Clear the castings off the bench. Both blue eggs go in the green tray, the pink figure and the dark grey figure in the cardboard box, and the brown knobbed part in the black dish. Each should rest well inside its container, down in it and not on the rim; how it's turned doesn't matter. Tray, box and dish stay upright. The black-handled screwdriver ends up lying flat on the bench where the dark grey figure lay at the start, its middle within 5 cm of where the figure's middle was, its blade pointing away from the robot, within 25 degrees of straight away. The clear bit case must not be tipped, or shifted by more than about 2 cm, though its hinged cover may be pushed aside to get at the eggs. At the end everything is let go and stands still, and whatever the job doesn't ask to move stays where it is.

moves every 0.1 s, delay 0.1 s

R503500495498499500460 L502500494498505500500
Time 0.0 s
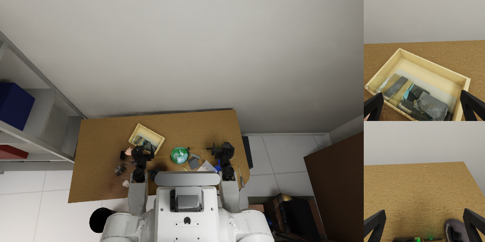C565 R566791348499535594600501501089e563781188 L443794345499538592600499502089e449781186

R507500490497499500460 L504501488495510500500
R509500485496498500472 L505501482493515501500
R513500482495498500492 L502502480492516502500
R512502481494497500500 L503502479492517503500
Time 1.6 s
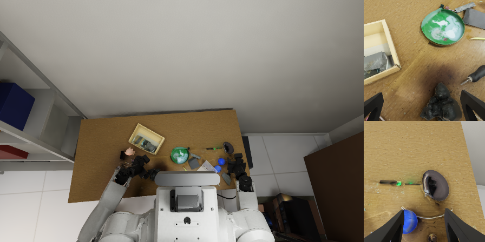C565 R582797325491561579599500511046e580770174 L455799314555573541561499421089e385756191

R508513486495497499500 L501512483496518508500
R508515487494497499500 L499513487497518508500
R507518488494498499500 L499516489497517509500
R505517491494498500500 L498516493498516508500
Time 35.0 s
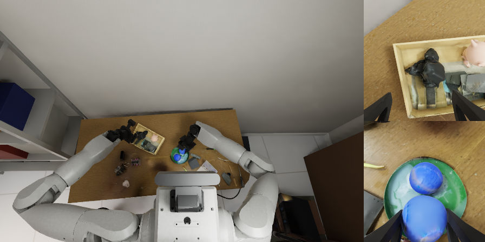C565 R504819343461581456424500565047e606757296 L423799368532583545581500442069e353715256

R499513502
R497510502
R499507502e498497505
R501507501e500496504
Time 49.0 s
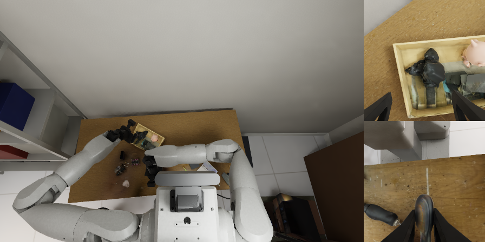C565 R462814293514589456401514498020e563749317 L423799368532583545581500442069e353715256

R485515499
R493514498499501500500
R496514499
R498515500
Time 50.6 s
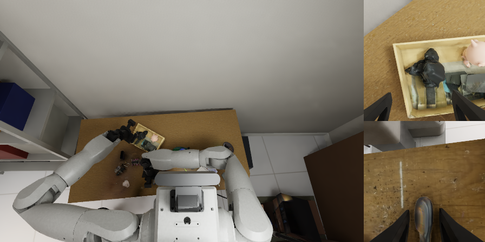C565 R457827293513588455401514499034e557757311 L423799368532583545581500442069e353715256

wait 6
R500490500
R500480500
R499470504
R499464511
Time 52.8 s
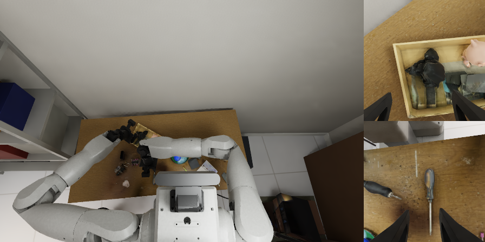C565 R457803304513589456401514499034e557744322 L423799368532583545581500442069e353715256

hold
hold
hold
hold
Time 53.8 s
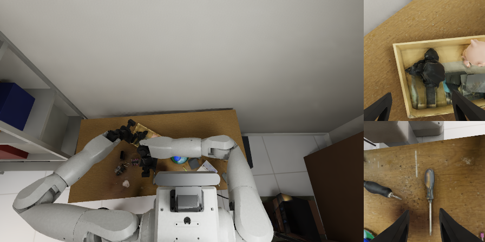C565 R457803304513589456401514499034e557744322 L423799368532583545581500442069e353715256

done
